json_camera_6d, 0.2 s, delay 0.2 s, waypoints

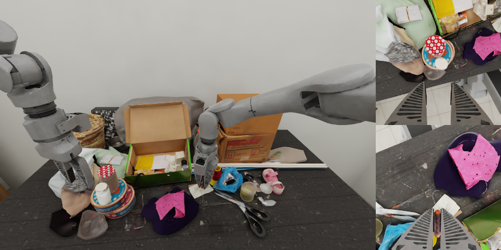R 67 275 693, -4 89 45, -93 -20 32, 15. L -343 176 482, 0 86 51, 97 13 -22, 59. Base. Camera 649, 1 -87 -50
{"right": {"position": [0.067, 0.275, 0.693], "rotation": [-0.371, 0.409, -0.834, -0.928, -0.198, 0.316], "gripper": 0.015}, "left": {"position": [-0.343, 0.176, 0.482], "rotation": [0.254, -0.490, 0.834, 0.967, 0.127, -0.220], "gripper": 0.059}, "base": [0.000, 0.000, 0.000]}

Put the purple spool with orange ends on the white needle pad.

{"right": {"position": [0.058, 0.289, 0.701], "rotation": [-0.352, 0.410, -0.841, -0.935, -0.188, 0.300], "gripper": 0.009}, "left": {"position": [-0.344, 0.177, 0.482], "rotation": [0.251, -0.485, 0.838, 0.968, 0.124, -0.219], "gripper": 0.060}, "base": [0.000, 0.000, 0.001]}
